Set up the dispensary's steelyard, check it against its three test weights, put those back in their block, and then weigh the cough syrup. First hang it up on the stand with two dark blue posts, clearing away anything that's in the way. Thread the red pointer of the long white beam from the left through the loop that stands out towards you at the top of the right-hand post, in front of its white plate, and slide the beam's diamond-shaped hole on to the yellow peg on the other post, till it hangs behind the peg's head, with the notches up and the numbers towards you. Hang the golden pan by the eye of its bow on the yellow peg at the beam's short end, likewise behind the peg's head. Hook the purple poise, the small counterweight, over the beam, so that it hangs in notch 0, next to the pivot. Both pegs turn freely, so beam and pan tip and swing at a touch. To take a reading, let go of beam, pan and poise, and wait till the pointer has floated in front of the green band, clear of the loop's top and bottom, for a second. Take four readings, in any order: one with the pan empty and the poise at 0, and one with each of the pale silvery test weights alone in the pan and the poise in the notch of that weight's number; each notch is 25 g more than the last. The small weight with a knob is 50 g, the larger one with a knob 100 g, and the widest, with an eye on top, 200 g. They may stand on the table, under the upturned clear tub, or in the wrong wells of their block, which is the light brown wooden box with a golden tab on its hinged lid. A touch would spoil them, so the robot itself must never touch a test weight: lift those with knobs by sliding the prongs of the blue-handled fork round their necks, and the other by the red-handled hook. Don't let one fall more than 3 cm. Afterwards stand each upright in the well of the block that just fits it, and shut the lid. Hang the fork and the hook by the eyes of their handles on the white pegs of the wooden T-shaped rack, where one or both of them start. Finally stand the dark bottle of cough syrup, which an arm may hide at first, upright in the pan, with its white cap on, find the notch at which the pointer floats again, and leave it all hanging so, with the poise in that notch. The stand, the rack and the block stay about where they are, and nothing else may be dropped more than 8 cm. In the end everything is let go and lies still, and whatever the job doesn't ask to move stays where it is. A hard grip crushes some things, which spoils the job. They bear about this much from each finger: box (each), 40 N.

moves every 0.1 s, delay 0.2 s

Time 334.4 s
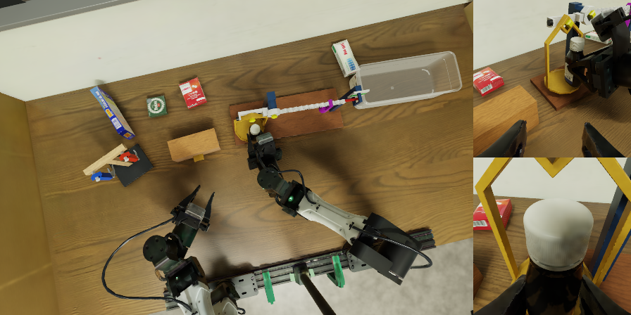C585 R512706287470532590595499532035 L479685245542522588590500457036

hold
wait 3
R499503499
R499505499499500499490
R499505499
R498501499
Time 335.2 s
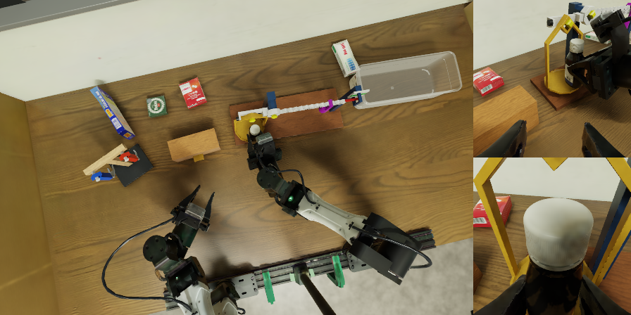C585 R512708287470533589595499532035 L479685245542522588590500457036

R498498499
R498498499
R499498499
R499499499
R499499499
R499499499
R499499499
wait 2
R499499502
R498499505501501501490
R497499507
R498502508
R499502509501502501490
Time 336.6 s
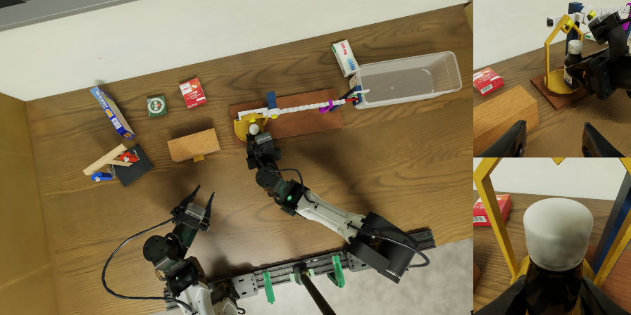C585 R511708288470533589595499532035 L479685245542522588590500457036

R500501510
R501501511
R502500512
R502500513501503501490
R502502512
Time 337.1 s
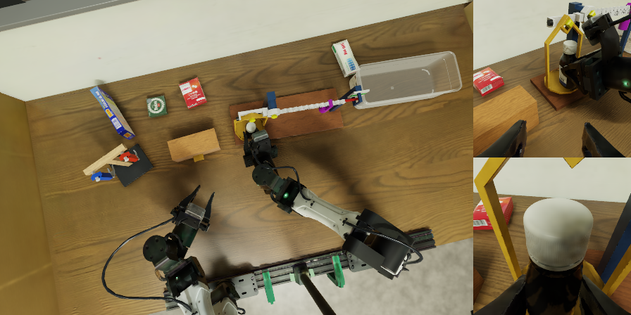C585 R509708290470532590595500532035 L479685245542522588590500457036

R502503512
R503502512501503500490
R504501510
R505501507
R505501505
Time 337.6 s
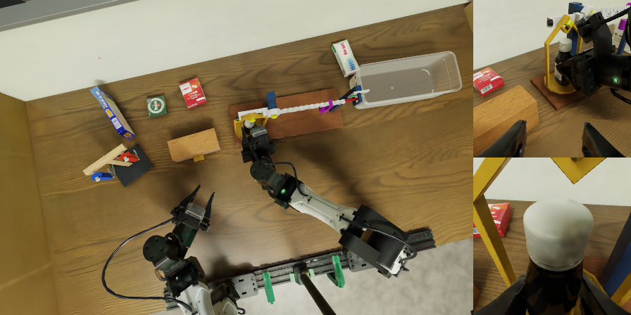C585 R508708293471531590595501530035 L479685245542522588590500457036

R505501505
R505501505
R504500503
R502499502
hold
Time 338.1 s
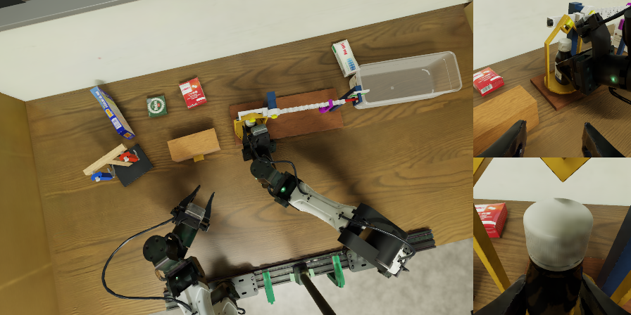C585 R509709294473531591596500529035 L479685245542522588590500457036

hold
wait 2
R500503500
R500506500499499499490
R500507499
R500506499
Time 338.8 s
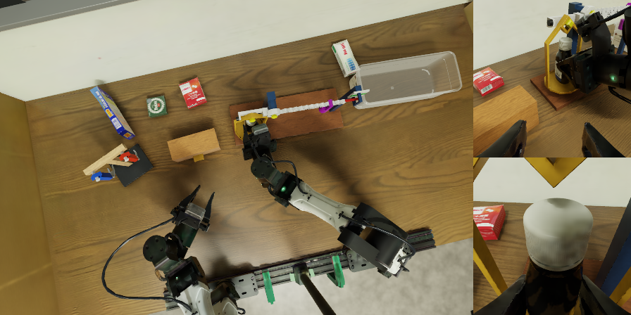C585 R509708295473531591596501528035 L479685245542522588590500457036

R500505499
R500504499
R500504499
R500504499
R500504499
R500503499
R500503499
R500502499
R500502499
R500502499
R500502499
R500502499
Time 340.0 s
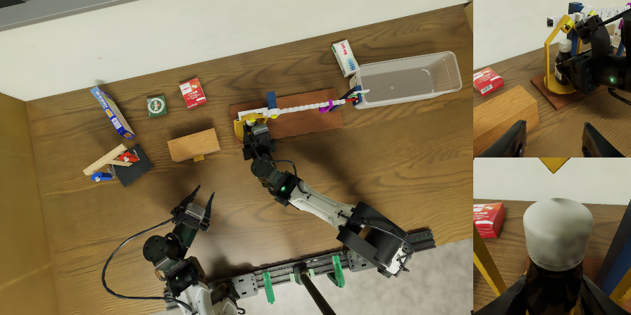C585 R509710295472532591596500529035 L479685245542522588590500457036

R500502499
hold
hold
hold
R500501499500500500517
R500501499500500500517
R500501499500500500515
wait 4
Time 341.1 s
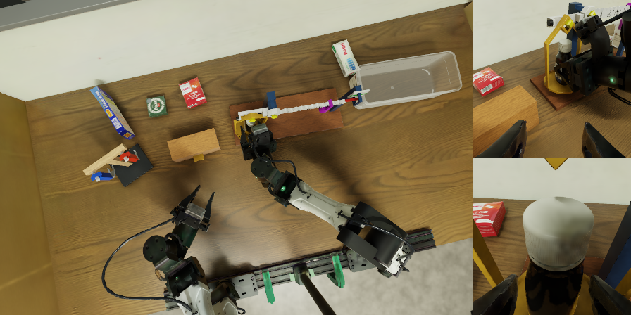C585 R509710295472532591596500529051 L479685245542522588590500457036

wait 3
R500501497
R500501494
R500501493500500499500
R501501495
R502500496
R502500496
R502500496
R501500496
R500498497
R499497497
R499497498
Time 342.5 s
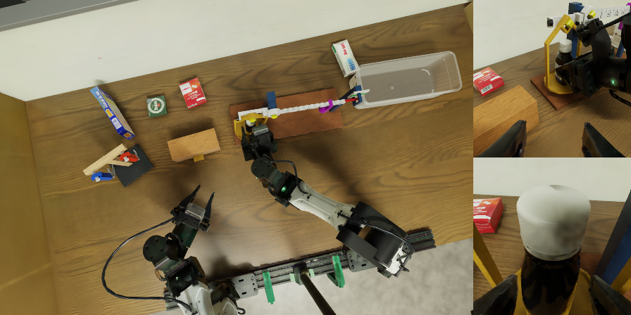C585 R510711294473532591596499529051 L479685245542522588590500457036

R499496499
R500496500
R500496500
R500496500
R499496500
R499496500
R502495492500499501500
R505495485500497501500
R506494478501496501500
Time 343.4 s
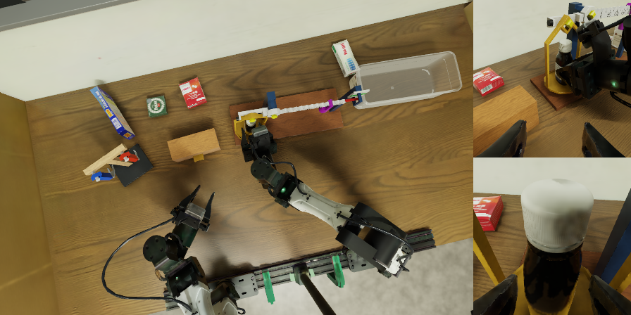C585 R510711293473533591596499529051 L479685245542522588590500457036

R505493476501495501500
R503495483500496501500
R503497485500496500500
R503497487500496501500
R502497486500496501500
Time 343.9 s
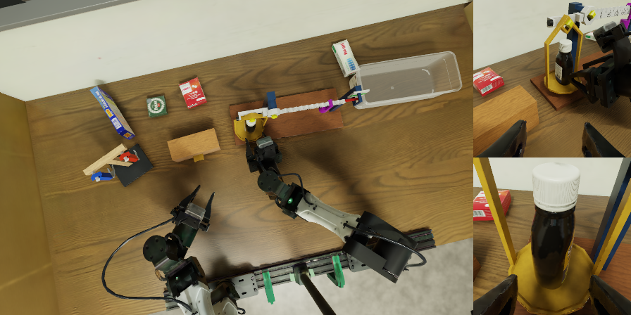C585 R513710285470532590595499532051 L479685245542522588590500457036

R500496487500496501500
R499497489500496501500
R499497490499496501500
R499498491499496500500
R499497491500496501500
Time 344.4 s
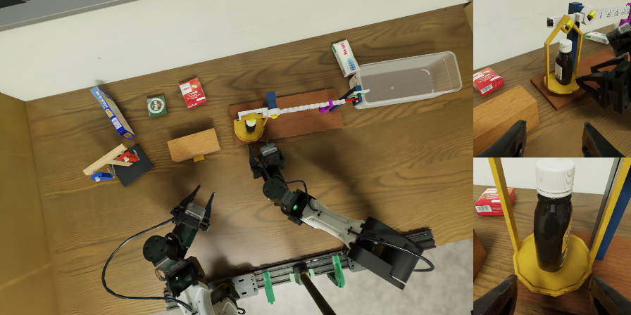C585 R515710280467531589594499535051 L479685245542522588590500457036

R499498491500497501500
R498499494
R497499496
R497498499
R498498499
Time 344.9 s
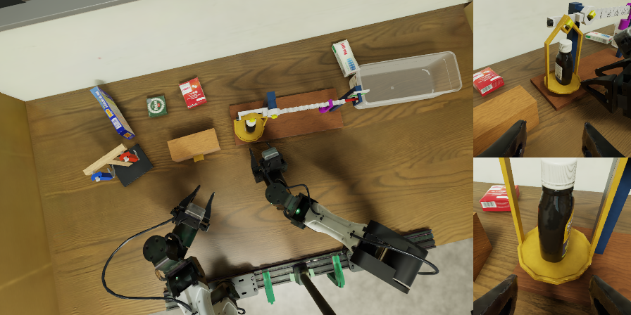C585 R516710277466531588593499536051 L479685245542522588590500457036

R498498499
R498498499
R498498499
R498498499
hold
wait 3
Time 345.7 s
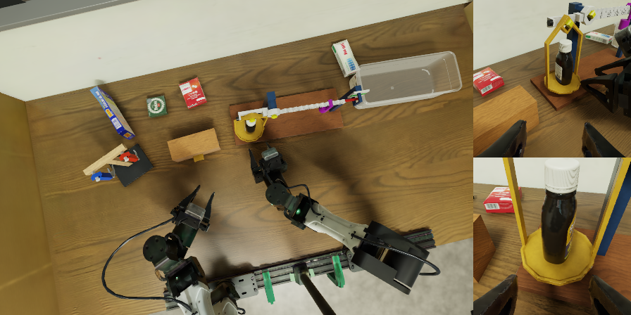C585 R515709277464531588593500538051 L479685245542522588590500457036

hold
R511498504501501500500
R521495507501503500500
R532491510503504501500
R540487515504506501500
R540490516503507500500
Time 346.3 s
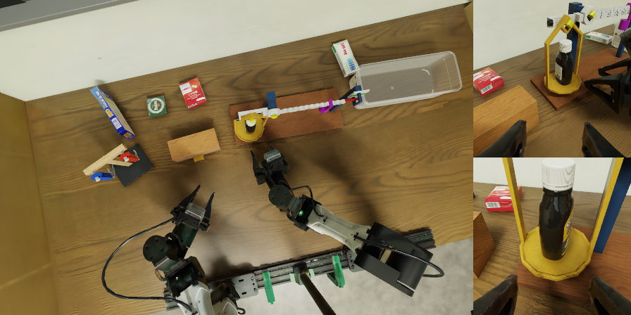C585 R519708276464529588593501538051 L479685245542522588590500457036

R540491515503506500496
R541491515503506501500
R543491515503506500500
R543491515503506500500
R543490514504506500500
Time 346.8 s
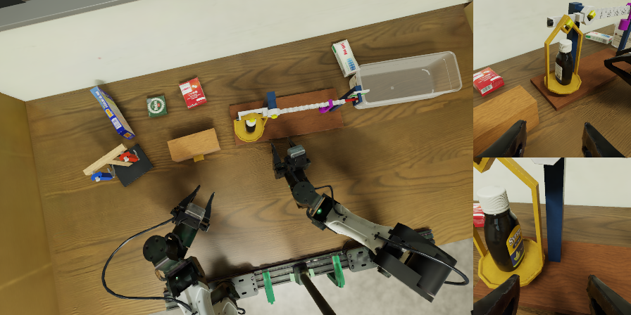C585 R535702281471524593595502530048 L479685245542522588590500457036

R542491514504506500500
R542491514503506500500
R542492513503505500500
R540491513503505500500
R527495509502503500500
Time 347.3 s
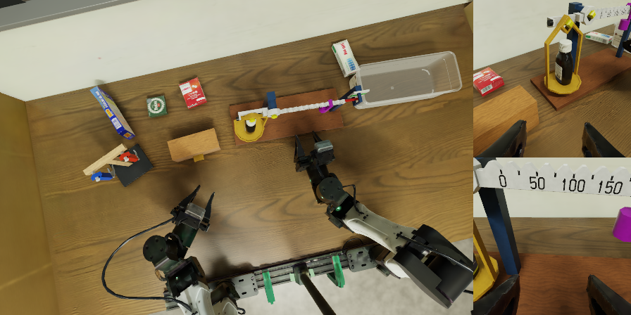C585 R552697286478518596598503522048 L479685245542522588590500457036

R521498511501502499494
R519499514501502500494
R520499516501503500500
R518499514
R513500512501502499500
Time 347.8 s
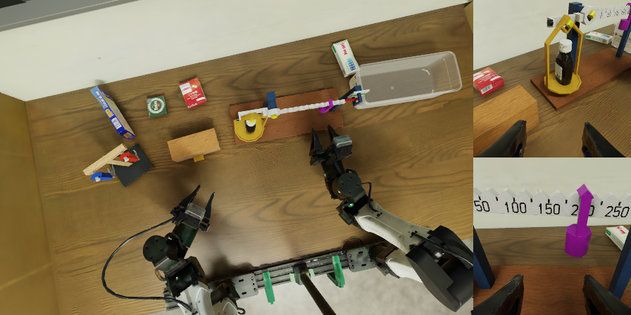C585 R562694290482514597598503518043 L479685245542522588590500457036

R508501512
R504502512
R503504514
R502505517
R500505518
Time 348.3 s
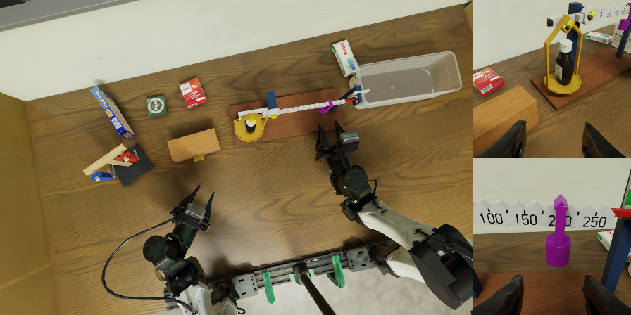C585 R565693292483513598599503517043 L479685245542522588590500457036

R500506517
R501506514
R502506512
R502506510
R502506510
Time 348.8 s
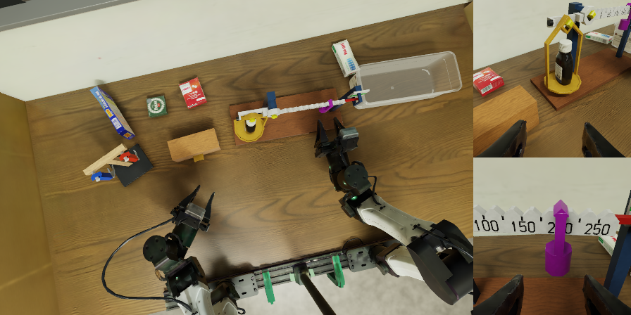C585 R564693295483513598598503517043 L479685245542522588590500457036

R502506510
R502506510
R502504508
R502502505
R501501502
hold
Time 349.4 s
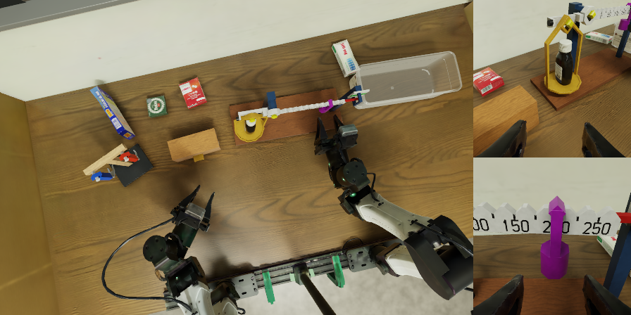C585 R565694297484513598599503516043 L479685245542522588590500457036

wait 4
R499502507
R497503512499500501500
R497504514
R497502509
R498502508
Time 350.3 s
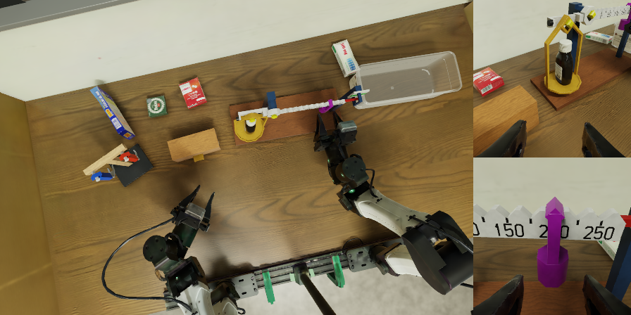C585 R564695300484514598599502515043 L479685245542522588590500457036

R497502507
R498503508
R498503508
R498503508
R498502506
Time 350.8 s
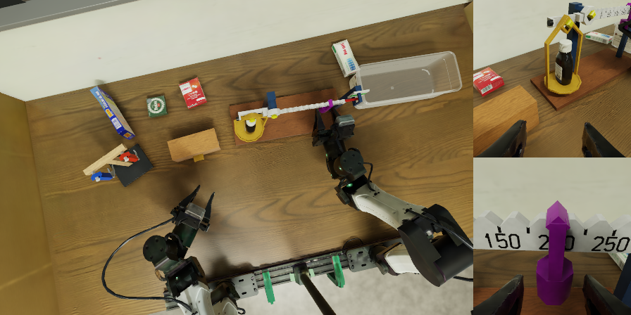C585 R563695304484514598599503516043 L479685245542522588590500457036

R498502503
hold
hold
hold
R500501500499499501460
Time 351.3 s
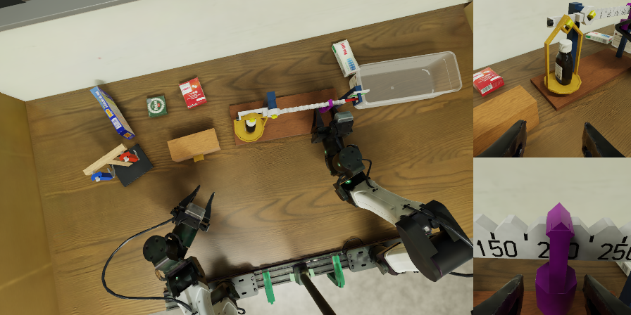C585 R563696305484514598599503516043 L479685245542522588590500457036

R500501500499499501460
R500500500500500501478
R500500499500500501478
R500500499500500501478
hold
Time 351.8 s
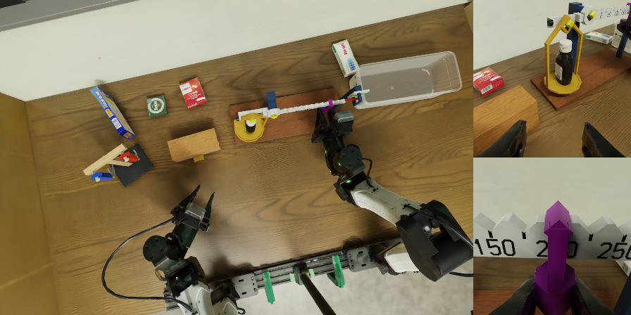C585 R563696306484514598599503516024 L479685245542522588590500457036

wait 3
R500492499500500499490
R501484499501500498490
R501477500501500497490
R501471500503500497490
R500468501505500498490
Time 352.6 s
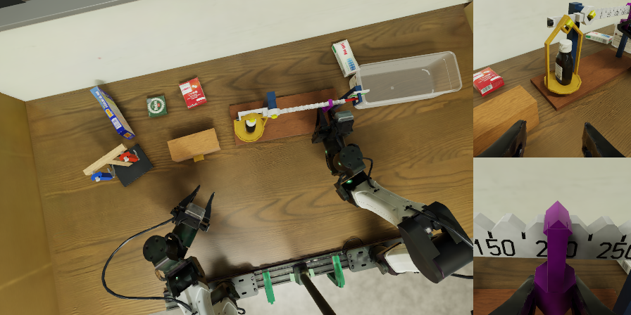C585 R563696305484517597599502516024 L479685245542522588590500457036

R500466502506500498490
R497471501506499498490
R494476500506499498490
R490483499505499499490
R487485498505499499490
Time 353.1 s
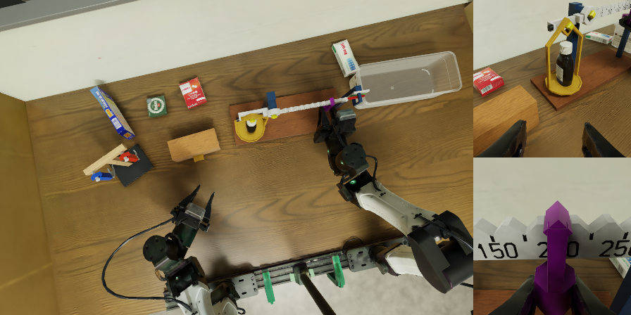C585 R563692305484517597599500516024 L479685245542522588590500457036

R485488498504500499490
R486489498504499499490
R485491498503499499490
R484494498503499499490
R484494498
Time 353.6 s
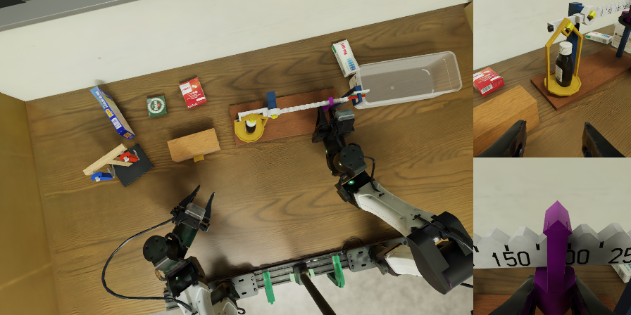C585 R561691305484515598599500516024 L479685245542522588590500457036

R486494499
R488491499
R489493499
R490493498
R490493498
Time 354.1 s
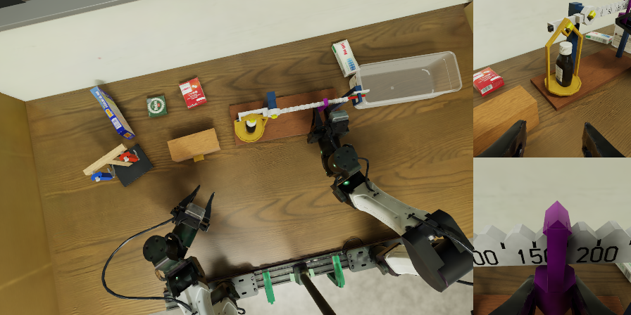C585 R558691305485515598599500515024 L479685245542522588590500457036

R490494498
R490494498
R490494498
R491495499
R497495501
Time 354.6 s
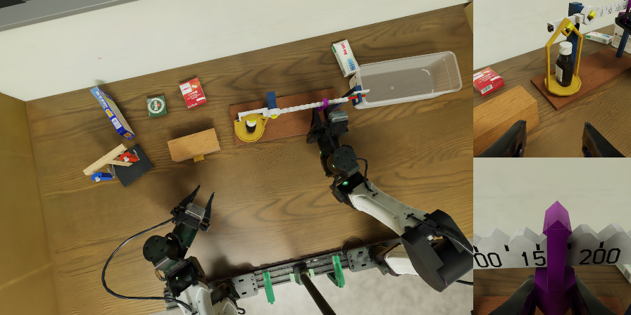C585 R557691304484514598599500516024 L479685245542522588590500457036

R501495502
R502497501
R502498501
R502498501
R502498501
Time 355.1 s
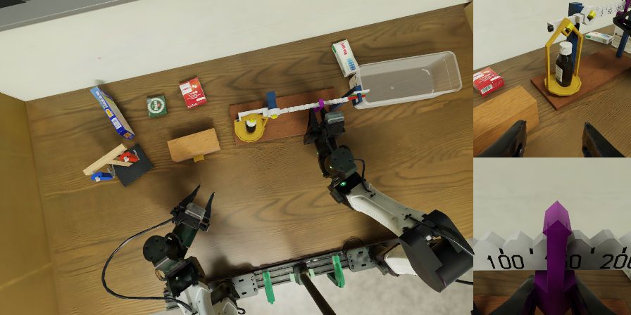C585 R555690304483513598599499517024 L479685245542522588590500457036

R502498501
hold
R502502500499500500490
R503505500498501499490
R503508500
R503507500
R503510500498501499490
R504513500497501498490
R504515500496501498490
R504512499497501498490
R504511499497501499490
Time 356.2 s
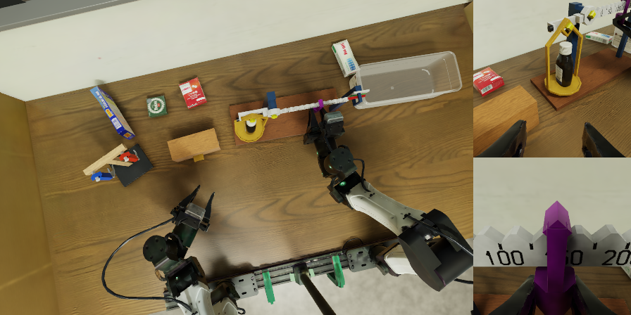C585 R555691304483515598599498517024 L479685245542522588590500457036

R504510500
R504510500
R504510500
R504510500
R504509500
R504508499
R503507499
R502505499
R501505499
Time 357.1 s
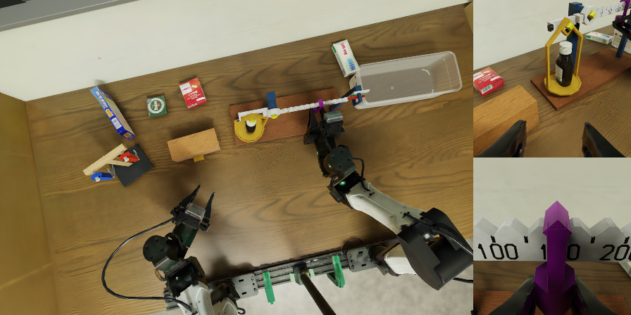C585 R556693304484516597599497516024 L479685245542522588590500457036

R501504498
R501503498
R501502498
R501502498
R501502498
R501501499
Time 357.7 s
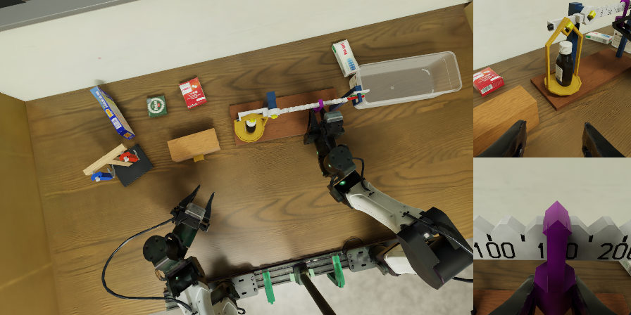C585 R556693304485517597599498516024 L479685245542522588590500457036

hold
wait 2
R500499500501500500514
R500499500501500500514
R500499500501500500512
hold
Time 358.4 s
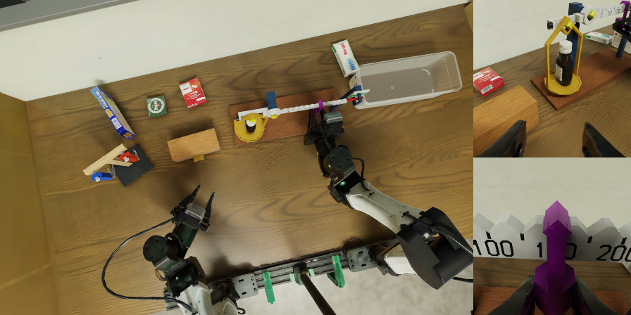C585 R557694304484518597599497516036 L479685245542522588590500457036

hold
hold
hold
hold
hold
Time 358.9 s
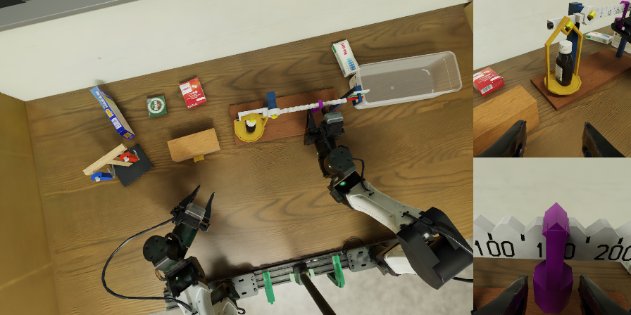C585 R556694304484516597599498516036 L479685245542522588590500457036

hold
hold
hold
hold
hold
hold
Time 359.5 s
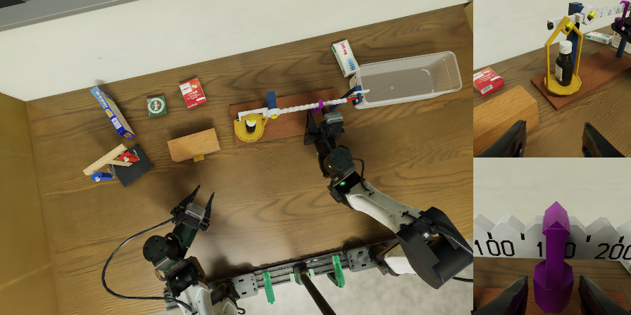C585 R556694304484517597599498516036 L479685245542522588590500457036

hold
hold
hold
hold
hold
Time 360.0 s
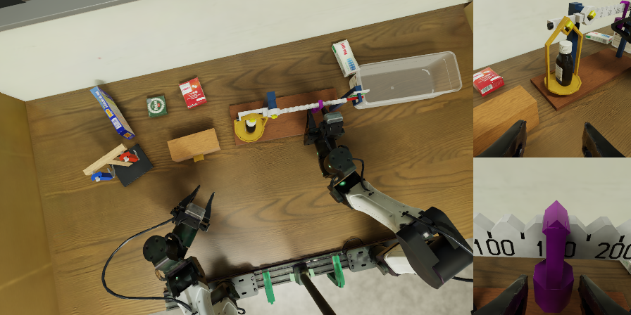C585 R556694304484517597599498516036 L479685245542522588590500457036

hold
R501496490
R502491480
R504489468500500500500
R502482464
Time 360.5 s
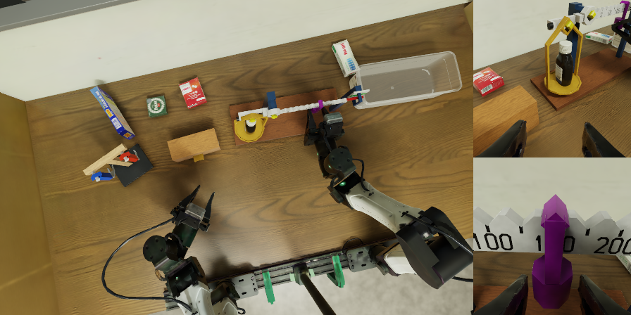C585 R558697302485519597599496516036 L479685245542522588590500457036

R500482473503499502500
R501487476502500502500
R502489477502500503500
R501487476502500503500
R500487480503500504500
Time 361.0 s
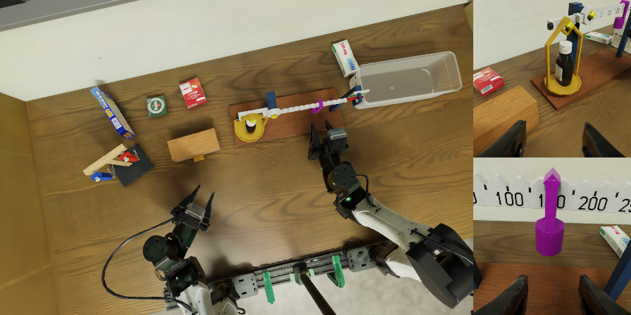C585 R560695291485520597598494516036 L479685245542522588590500457036

R500488484503500504500
R500492487502500504500
R499492488502500504500
R498492489502500504500
R498492488502500505500
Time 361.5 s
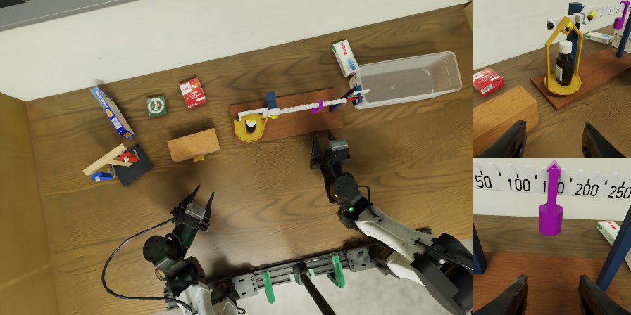C585 R561696285485520597598493516036 L479685245542522588590500457036

R499492489502500505500
R498490491502500505500
R498489494502500505500
R497488495502500505500
R497488496502500505500
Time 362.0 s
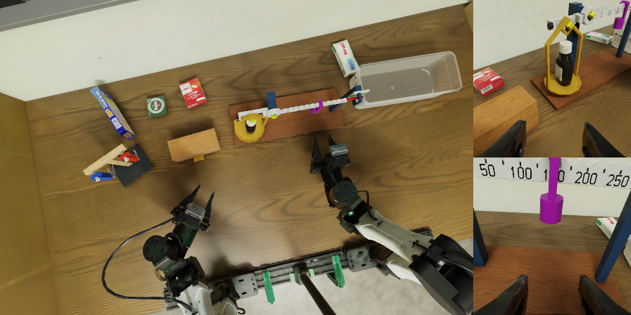C585 R561697283486520597598493516036 L479685245542522588590500457036

R497488496502499505500
R497488496502499504500
R497491497502499503500
R498496498
hold
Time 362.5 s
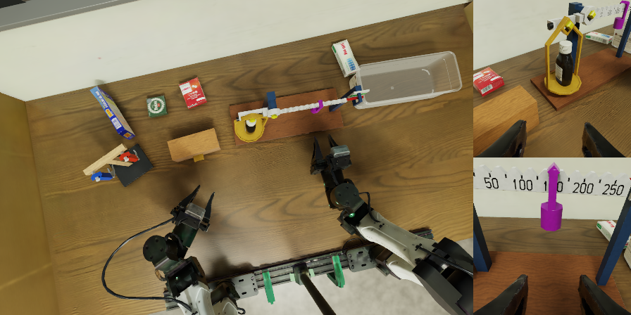C585 R561694282485517597599496516036 L479685245542522588590500457036

hold
hold
hold
hold
hold
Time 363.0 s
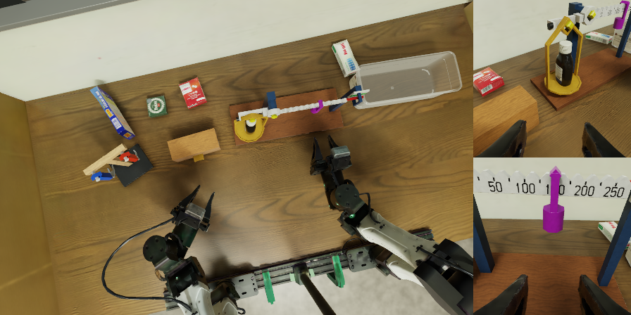C585 R561694282484517597599497516036 L479685245542522588590500457036

hold
hold
hold
hold
hold
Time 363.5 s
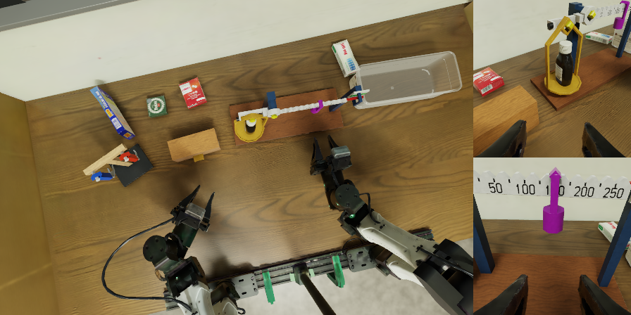C585 R561694282484517597599497516036 L479685245542522588590500457036

hold
hold
hold
hold
hold
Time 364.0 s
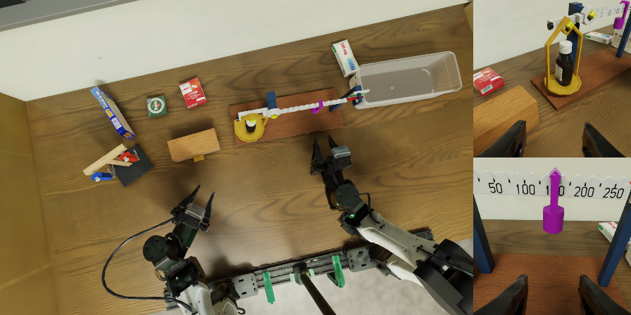C585 R561694282484517597599497516036 L479685245542522588590500457036

hold
hold
hold
hold
hold
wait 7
done
